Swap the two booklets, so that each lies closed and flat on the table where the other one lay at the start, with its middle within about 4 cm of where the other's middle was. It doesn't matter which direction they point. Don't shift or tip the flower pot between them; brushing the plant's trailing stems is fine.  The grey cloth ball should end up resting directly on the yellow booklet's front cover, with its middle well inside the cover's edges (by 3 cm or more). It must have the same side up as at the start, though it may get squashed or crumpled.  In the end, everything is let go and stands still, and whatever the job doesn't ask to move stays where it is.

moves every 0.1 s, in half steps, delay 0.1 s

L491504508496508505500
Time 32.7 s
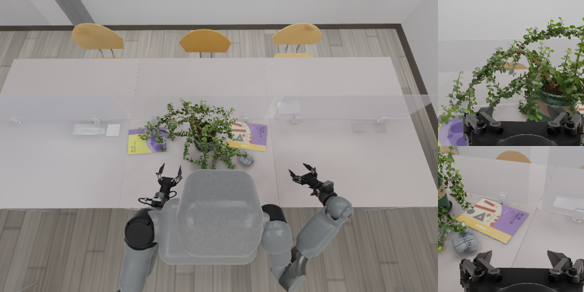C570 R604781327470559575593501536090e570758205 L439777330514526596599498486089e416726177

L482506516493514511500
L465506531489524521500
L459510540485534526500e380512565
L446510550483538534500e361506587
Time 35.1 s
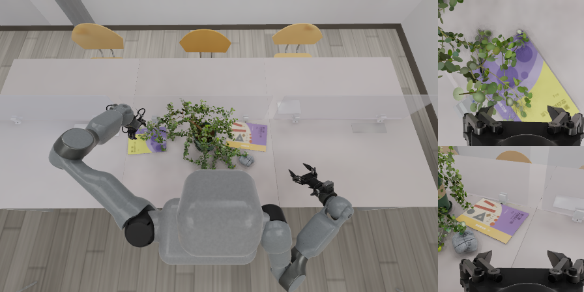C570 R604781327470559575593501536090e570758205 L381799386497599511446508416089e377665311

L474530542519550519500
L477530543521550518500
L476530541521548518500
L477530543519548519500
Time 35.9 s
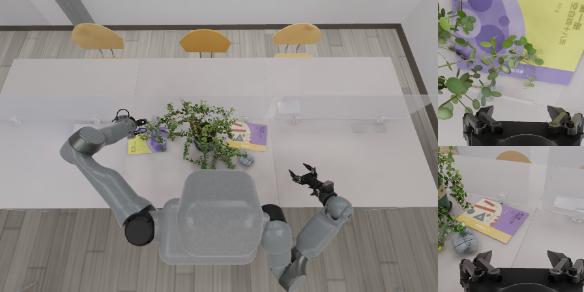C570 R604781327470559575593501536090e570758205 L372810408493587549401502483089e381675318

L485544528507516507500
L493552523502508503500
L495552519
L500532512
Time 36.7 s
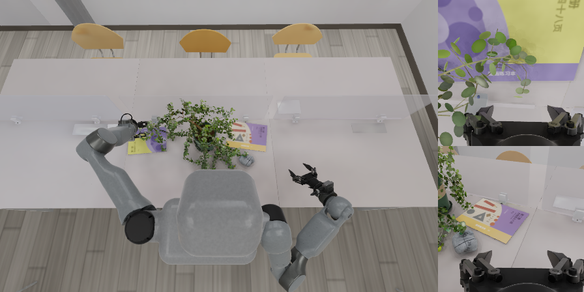C570 R604781327470559575593501536090e570758205 L370822412494585552400499490089e384686322

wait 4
R499498503e504498500
R498490515502496496500e517494501
R493478530506492494500e535488504
R488466545506486491500e555480506
R480458555508482490500e572470510
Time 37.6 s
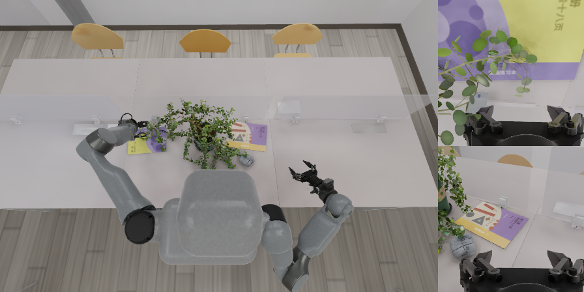C570 R604778332469558575592498539090e574756205 L370821413494585552400499490089e385686323

R468452567510478489500e586462513
R457452571509476488500e596452518
R443452575507474489500e604440527
R424454575505472490500e610430537
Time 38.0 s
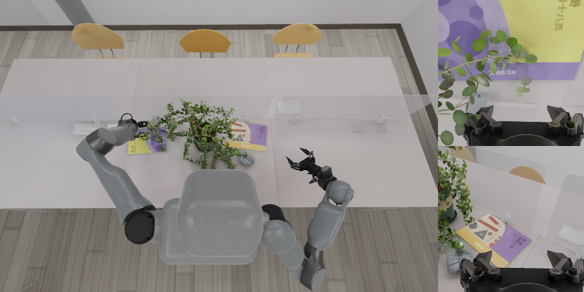C570 R597768346462554575585489551090e591748208 L370821413494585552400499490089e385686323

R410460570504470491500e612418548
R397472562503468493500e609408557
R389488552499470494500e604398569
R383506540492472495500e597390584
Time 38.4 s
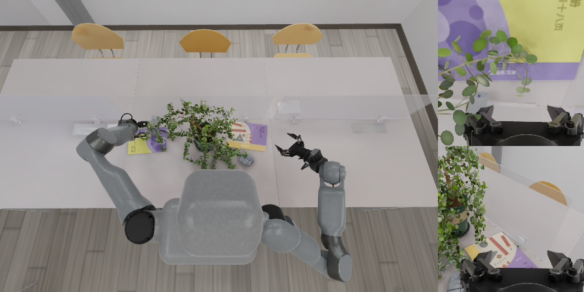C570 R579760360451553569574484565090e612732218 L370821413494585552400499490089e385686323

R379520526488472496500e586384597
R383538512482476494500e574380607
R391554499477480493500e557380615
R402570486476484491500e540380621
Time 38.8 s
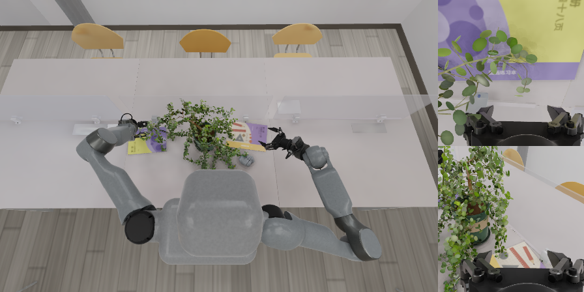C570 R556764367442558556564490576090e627710237 L370821413494585552400499490089e385686323

R419582475474488488500e523382625
R435594460472490485500e506388628
R453600451472494482500e489398627
R476600449473498479500e476406624
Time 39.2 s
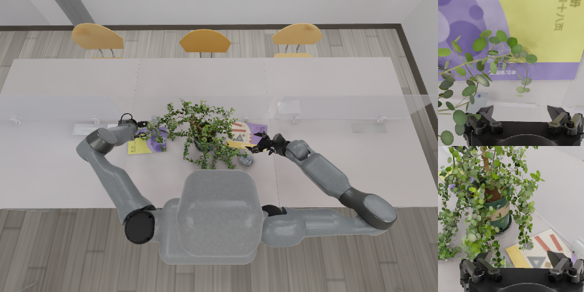C570 R542780362444571542560500580090e631688261 L370821413494585552400499490089e385686323

R496594448474498476500e466414620
R511590446476500473500e456424612
R528584450479502470500e450436602
R532572449481500474500e448446591
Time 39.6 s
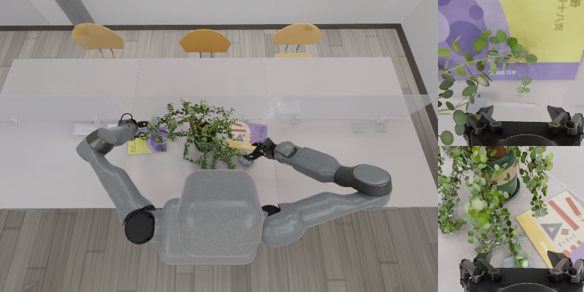C570 R543798354457585530563504578090e625672283 L370821413494585552400499490089e385686323

R538562455484500475500e448456579
R542550465490502476500e452464567
R534536472493502481500e459472551
R525526475493500485500e469482538
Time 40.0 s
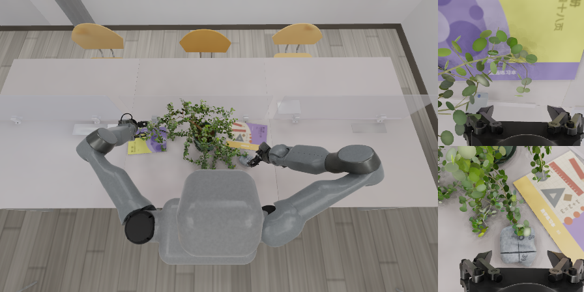C570 R550809347473593523565500576090e616664297 L370821413494585552400499490089e385686323

R515514486495498492500e480490522
R506506491e492496510
R503502498
hold
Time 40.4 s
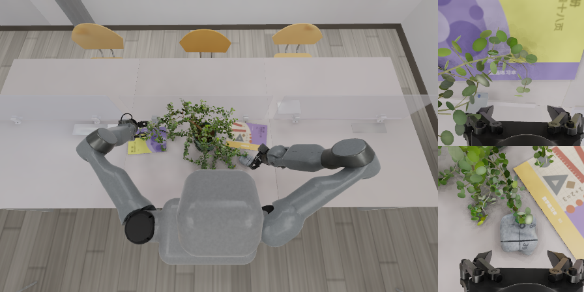C570 R553812344477595521565499576090e612662302 L370821413494585552400499490089e385686323

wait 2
R490522511500494500500
R476544522500486500500
R472556522499484498500
R474558519499486498500
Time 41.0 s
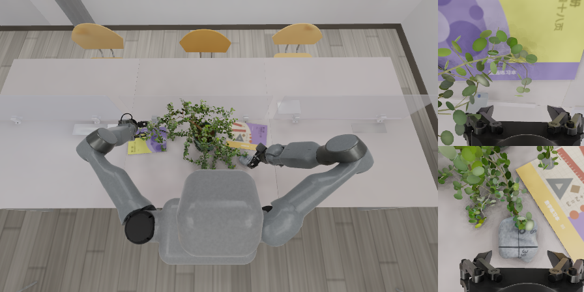C570 R550817347476595520561499580090e609665307 L370821413494585552400499490089e385686323

R479556511500492500500
R484554508
R486550504 L499520494
R487548506 L498540489
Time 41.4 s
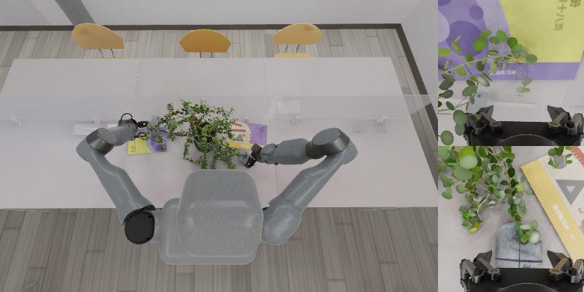C570 R546828350476595519557498582090e603673316 L370822413494585552400499490089e385687323

R492528503500500500494 L498552485
R497510499500500500494 L495548489
R498502501500500500488 L496536498
R497500502500500500488 L497528502
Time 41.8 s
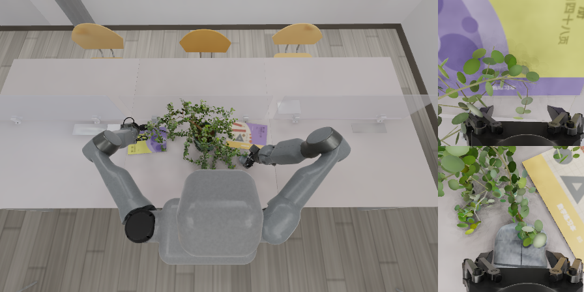C570 R545832350476595518557499582084e601677319 L370831411494585552400499490089e386694323

R497500502500500500488 L499518506
R498500501500500500488 L498512501
R500500500500500500488 L497510499
R502500499500500500488 L499510498
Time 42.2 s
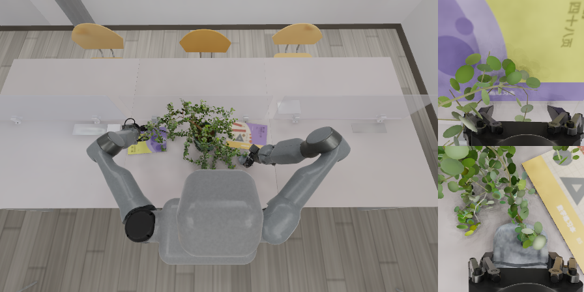C570 R545832351476595519557498582073e601677319 L369834412494585553400499490089e387697324

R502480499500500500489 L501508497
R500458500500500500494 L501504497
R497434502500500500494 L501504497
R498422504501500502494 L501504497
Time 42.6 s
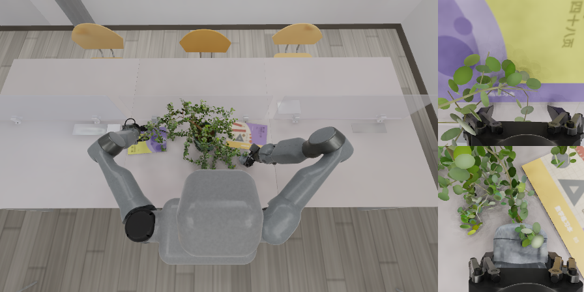C570 R545827350477596518557499582073e602673317 L369834412494585553400499490089e387698324

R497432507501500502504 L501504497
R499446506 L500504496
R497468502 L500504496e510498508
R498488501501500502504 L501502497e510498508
